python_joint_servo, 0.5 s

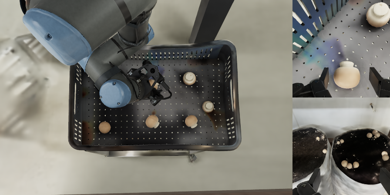R joints -56 -35 -134 -48 64 18, 377 -306 1372, 84 4 -54, 3 -100 -1, 88. L joints 129 -153 -122 5 117 -91, -352 -11 677, 29 -35 -89, -77 -64 0, 64. Camera -626 -3 1892, 19 1 -98, -1 -100 -1
right.servo_j([-0.976, -0.612, -2.337, -0.835, 1.116, 0.320])
right.gripper.move(0.088)
left.servo_j([2.258, -2.678, -2.126, 0.088, 2.044, -1.594])
left.gripper.move(0.064)

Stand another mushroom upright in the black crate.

left.servo_j([2.246, -2.721, -2.102, 0.098, 2.064, -1.612])
left.gripper.move(0.060)
